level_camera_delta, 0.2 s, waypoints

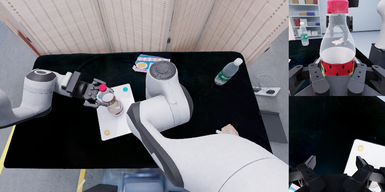R 44 669 219, 0 100 0, -86 0 -50, 85. L -169 653 270, 95 21 -22, -22 0 -98, 57. Camera 859, -1 92 39, 100 1 0

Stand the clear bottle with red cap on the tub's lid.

R500500500500500500501 L501507503499501499461
